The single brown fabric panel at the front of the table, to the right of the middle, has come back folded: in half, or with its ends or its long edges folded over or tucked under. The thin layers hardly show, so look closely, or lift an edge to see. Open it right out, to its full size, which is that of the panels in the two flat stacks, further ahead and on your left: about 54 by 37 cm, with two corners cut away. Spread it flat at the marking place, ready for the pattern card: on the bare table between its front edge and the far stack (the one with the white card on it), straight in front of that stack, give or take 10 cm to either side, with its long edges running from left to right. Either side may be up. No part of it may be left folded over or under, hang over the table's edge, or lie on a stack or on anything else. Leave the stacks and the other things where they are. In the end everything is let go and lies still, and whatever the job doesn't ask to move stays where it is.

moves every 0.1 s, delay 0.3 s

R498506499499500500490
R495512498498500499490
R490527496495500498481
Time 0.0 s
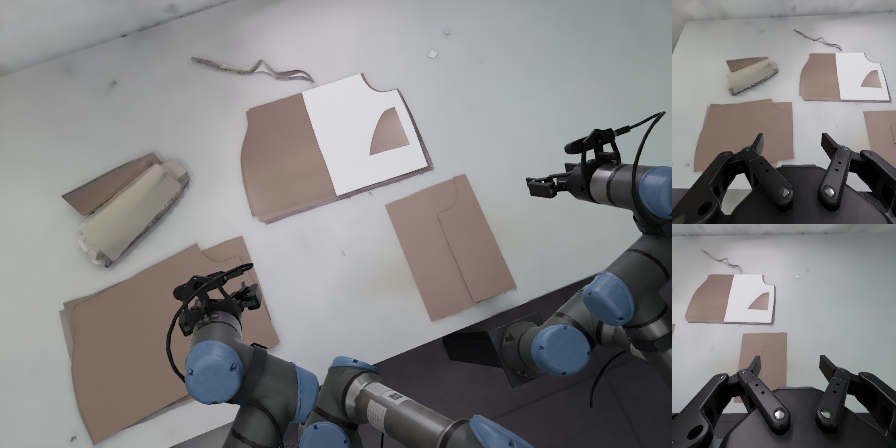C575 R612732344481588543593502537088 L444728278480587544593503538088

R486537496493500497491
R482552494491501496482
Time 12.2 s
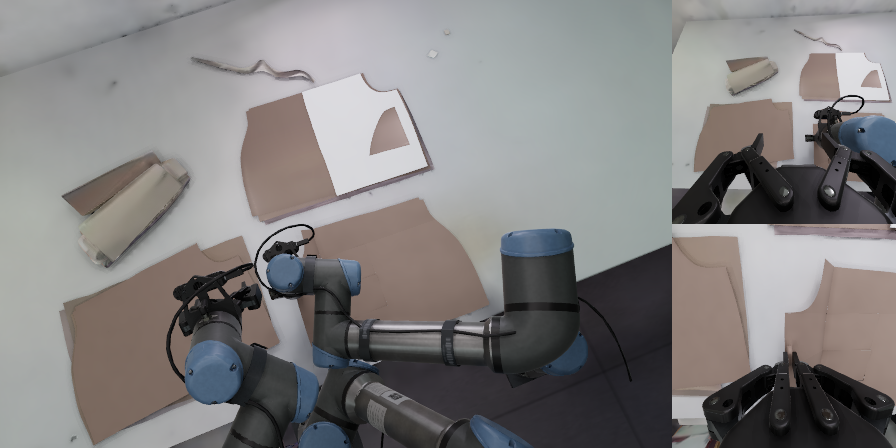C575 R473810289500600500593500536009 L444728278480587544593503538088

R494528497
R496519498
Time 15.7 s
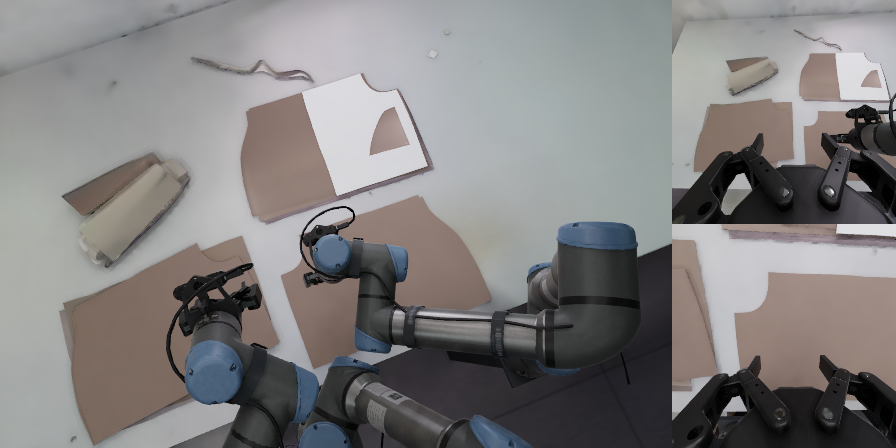C575 R499803299500600500593500537088 L444728278480587544593503538088

hold
hold
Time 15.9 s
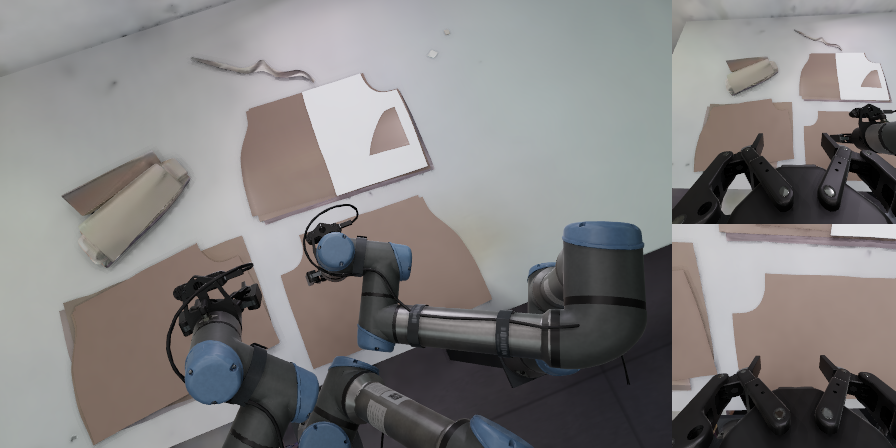C575 R500802299500600500593500536088 L444728278480587544593503538088

hold
hold
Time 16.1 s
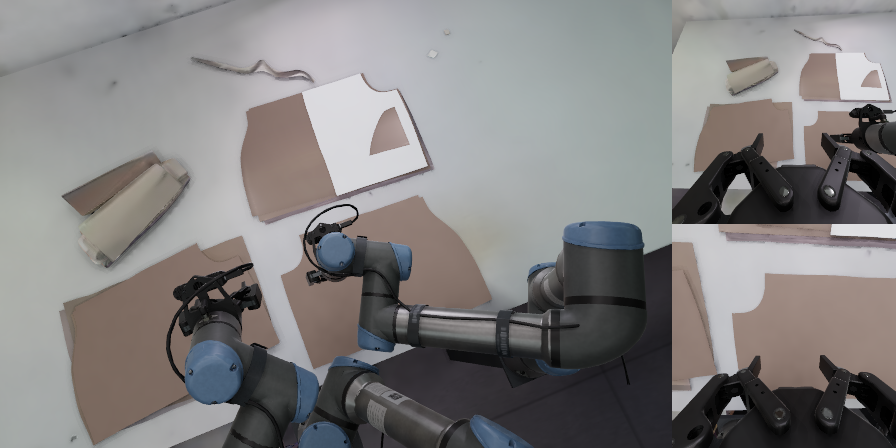C575 R500802299500600500593500536088 L444728278480587544593503538088

hold
hold
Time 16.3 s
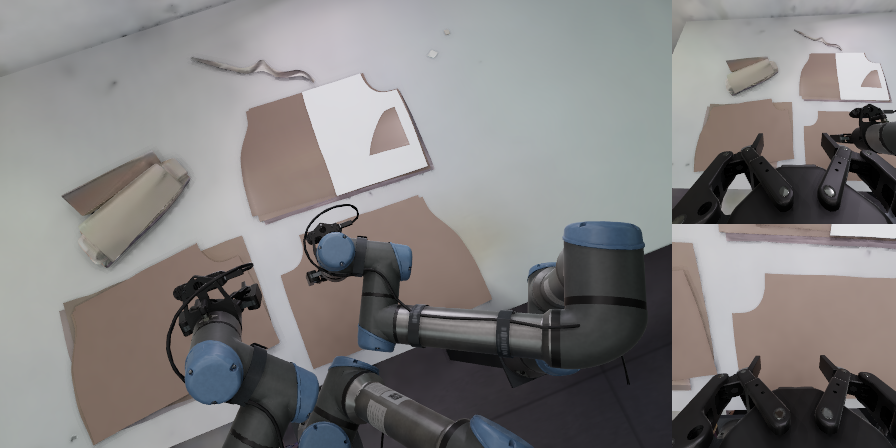C575 R500802299500600500593500536088 L444728278480587544593503538088

hold
hold
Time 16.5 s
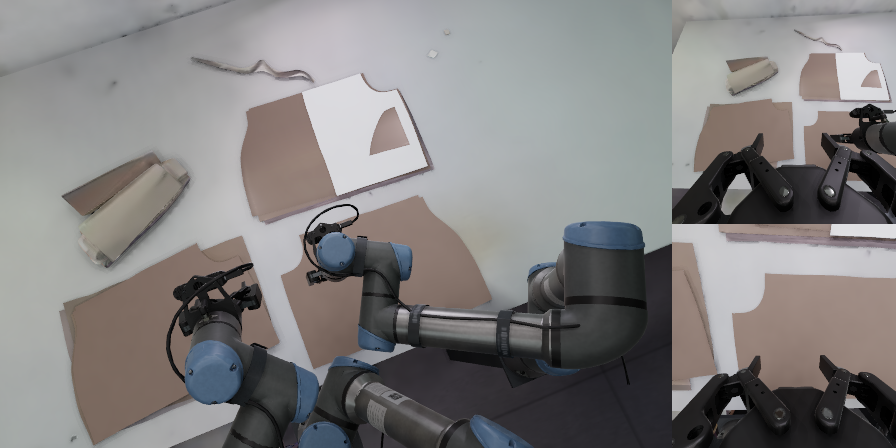C575 R500802299500600500593500536088 L444728278480587544593503538088

hold
hold
